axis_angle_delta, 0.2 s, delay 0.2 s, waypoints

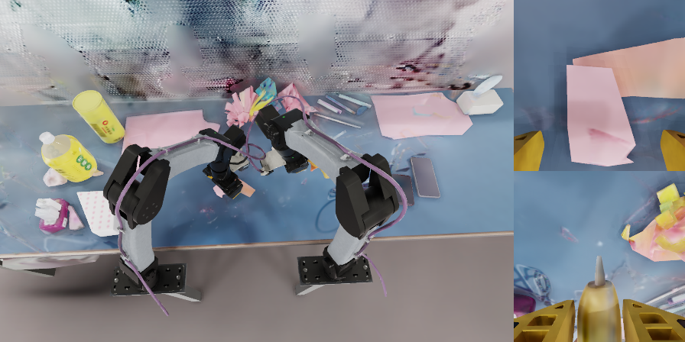R 306 -181 119, 21 -34 -92, 95 28 11, 27. L 283 54 18, -1 1 -100, -73 -68 0, 74. Camera -115 -34 851, 47 -3 -88, -5 -100 0

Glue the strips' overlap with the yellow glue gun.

right position: 0.0 0.3 0.0; rotation: -0.49 0.59 0.64 0.5; gripper: 0.0
left position: -0.1 1.9 6.8; rotation: -0.64 -0.76 0.07 12.2; gripper: 7.5
